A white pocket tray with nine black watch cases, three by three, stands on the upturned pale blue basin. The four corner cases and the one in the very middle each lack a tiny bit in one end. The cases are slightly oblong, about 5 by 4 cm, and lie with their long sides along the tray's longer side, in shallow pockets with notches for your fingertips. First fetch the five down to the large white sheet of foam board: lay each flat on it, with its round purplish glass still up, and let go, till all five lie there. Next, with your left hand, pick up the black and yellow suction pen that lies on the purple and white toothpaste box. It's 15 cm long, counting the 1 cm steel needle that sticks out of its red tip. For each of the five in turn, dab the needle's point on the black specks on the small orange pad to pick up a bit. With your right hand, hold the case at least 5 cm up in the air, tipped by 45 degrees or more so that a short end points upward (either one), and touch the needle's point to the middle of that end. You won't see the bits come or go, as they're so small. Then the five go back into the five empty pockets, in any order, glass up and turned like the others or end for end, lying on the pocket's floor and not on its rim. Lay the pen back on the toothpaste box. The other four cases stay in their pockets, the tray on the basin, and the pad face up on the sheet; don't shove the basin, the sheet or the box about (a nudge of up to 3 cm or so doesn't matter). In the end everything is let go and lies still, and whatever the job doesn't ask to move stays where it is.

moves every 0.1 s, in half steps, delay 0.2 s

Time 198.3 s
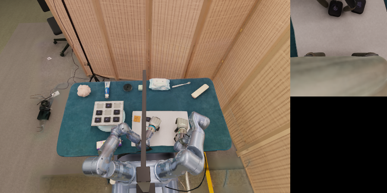C558 R556799368454588510521500598055e574708341 L520816373516598493546498589048e463721334

L498506500e513494499
L500504500
hold
hold
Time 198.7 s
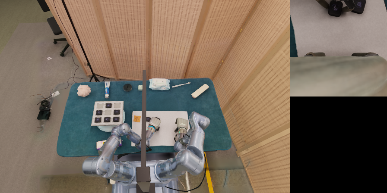C558 R556799368454588510521500598055e574708341 L520817373516598493546498589043e465721333

hold
hold
hold
L500504500
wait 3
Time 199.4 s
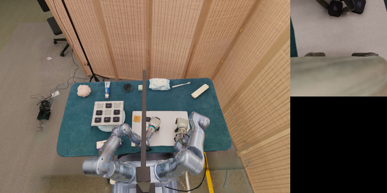C558 R556799368454588510521500598055e574708341 L520817373516598494546498589043e465722333

L500496500
L498494500
L500494500500500500482
L500498500500500500482
L500500500500500500487
L500500500500500500488
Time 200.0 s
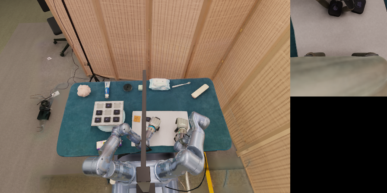C558 R556799368454588510521500598055e574708341 L520817373516598493546498589040e465721333

L500500500500500500488
hold
L500504500
L500506500
L500508500
L500500500
L500500500
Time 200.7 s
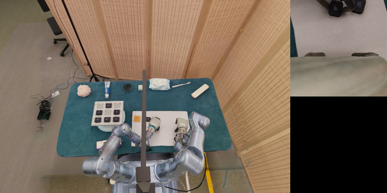C558 R556799368454588510521500598055e574708341 L520817374516598494546498589040e465721333

hold
hold
hold
hold
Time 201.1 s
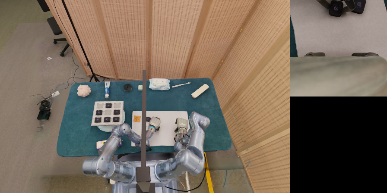C558 R556799368454588510521500598055e574708341 L520817374516598493546498589040e465722333

hold
hold
L500500500502500500517
L500500500502500500517
L500500500500500500509
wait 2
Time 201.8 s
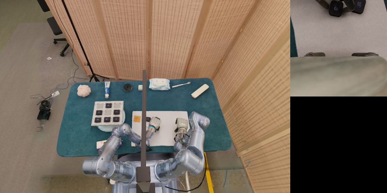C558 R556799368454588510521500598055e574708341 L520817373516598493546498589044e465722333

hold
L500500500
L500502500
hold
L500502500
L500504500
hold
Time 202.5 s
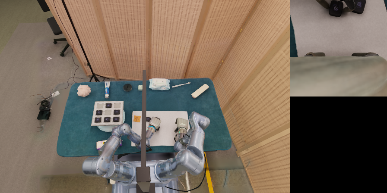C558 R556799368454588510521500598055e574708341 L520817374516598494546498589044e465722333

hold
L500500500
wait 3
L500500500500500500491
L500502498500500500491
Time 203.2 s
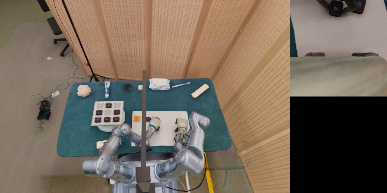C558 R556799368454588510521500598055e574708341 L520817374516598494546498589045e465722333

L500502498500500500480
L500502500500500500482
L500500500500500500488
L500500500500500500488
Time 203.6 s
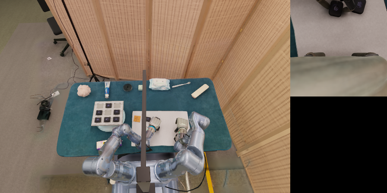C558 R556799368454588510521500598055e574708341 L520817374516599494546498589040e465722333

L500500500500500500488
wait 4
L500494500
L500486500
L498478502
L497472503
L491466504
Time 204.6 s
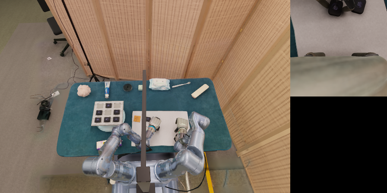C558 R556799368454588510521500598055e574708341 L520815374516598494546498589040e464720334

L485462505500498500490
L471460510500494500490
L461462512500494500490
L448466515502492500490
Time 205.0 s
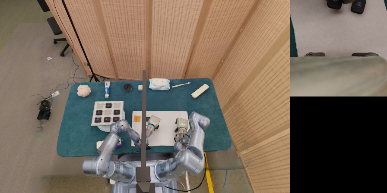C558 R556799368454588510521500598055e574708341 L517808374516598494545498589040e461714337

L439470516502492500490
L435472515500492500490
L435474517500490500490
L435474517500490500490
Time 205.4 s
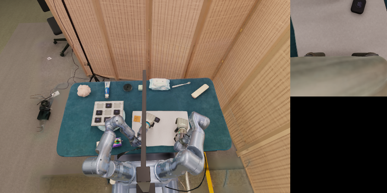C558 R556799368454588510521500598055e574708341 L505802377516598495540498591040e454708341

L435474517500492500490
L435474517500492500490
L435476517500490500490
L435476517502490500490
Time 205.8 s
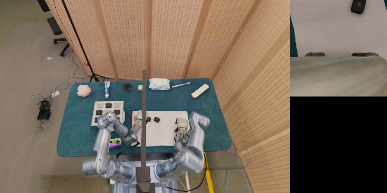C558 R556799368454588510521500598055e574708341 L492797380517598496535498594040e445703343

L433478516502492500490
L433480516500492500490
L434480514500492500490
L435480515500492500490
